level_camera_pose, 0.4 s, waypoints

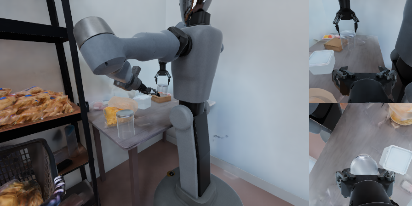R 69 192 1115, 1 100 0, -97 1 24, 94. L -3 223 886, 54 52 66, 78 -1 -63, 103. Camera 397, 0 30 95, 100 0 0
R517548529501600500403501524094 L499556472554552566578499437103

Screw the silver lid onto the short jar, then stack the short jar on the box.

R488542533500600500401500510075 L477549438544564563583498444103
